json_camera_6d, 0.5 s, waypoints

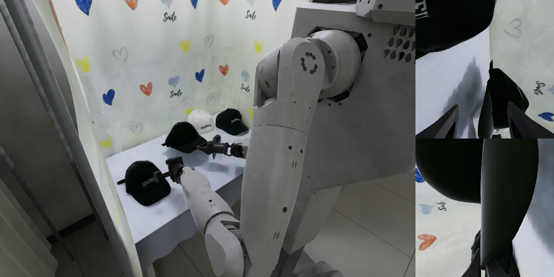R -49 47 1196, -96 -4 29, 12 85 52, 4. L -176 122 1047, -48 -17 86, -18 -94 -28, 48. Base. Camera 826, 0 -83 -56
{"right": {"position": [-0.049, 0.047, 1.196], "rotation": [0.263, -0.533, 0.804, 0.120, 0.845, 0.520], "gripper": 0.004}, "left": {"position": [-0.176, 0.122, 1.047], "rotation": [-0.859, 0.290, -0.421, -0.179, -0.942, -0.285], "gripper": 0.048}, "base": [0.000, 0.000, 0.000]}

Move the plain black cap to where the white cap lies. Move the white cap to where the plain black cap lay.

{"right": {"position": [-0.113, 0.078, 1.219], "rotation": [0.296, -0.522, 0.799, 0.135, 0.852, 0.507], "gripper": 0.000}, "left": {"position": [-0.182, 0.122, 1.040], "rotation": [-0.852, 0.303, -0.427, -0.184, -0.936, -0.299], "gripper": 0.049}, "base": [0.000, 0.000, 0.000]}
